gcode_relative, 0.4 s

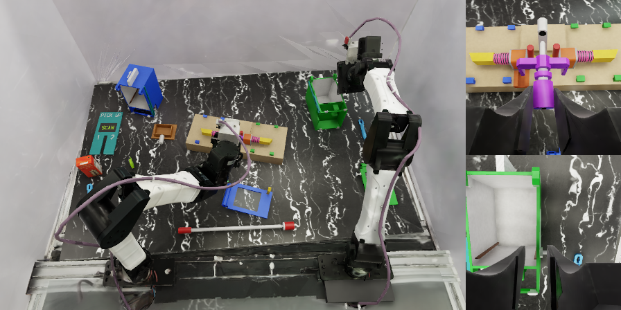R 565 -356 131, 62 6 -78, 9 -100 0, 27. L 351 36 127, 92 -20 -34, -22 -98 -1, 22. Camera -184 18 967, 51 1 -86, -2 -100 -3

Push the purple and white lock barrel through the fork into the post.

T1 G91 G1 X0.0 Y0.0 Z-0.3 A0.0 B0.0 C0.0 S26.1
T2 G91 G1 X0.0 Y0.0 Z0.0 A0.0 B0.0 C0.0 S7.6
